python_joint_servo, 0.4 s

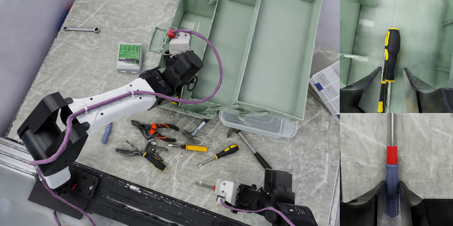R joints 12 66 24 -45 -34 -82, 130 -209 18, -6 57 -82, 100 9 -1, 20. L joints -34 117 80 -8 -27 -40, 463 61 79, 78 2 -63, 20 -95 22, 32. Camera 160 16 763, 20 6 -98, 33 -95 1
right.servo_j([0.204, 1.156, 0.424, -0.781, -0.601, -1.437])
right.gripper.move(0.020)
left.servo_j([-0.587, 2.039, 1.397, -0.145, -0.472, -0.705])
left.gripper.move(0.032)

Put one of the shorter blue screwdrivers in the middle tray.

right.servo_j([0.193, 1.150, 0.432, -0.799, -0.601, -1.443])
right.gripper.move(0.000)
left.servo_j([-0.557, 1.941, 1.487, -0.358, -0.455, -0.683])
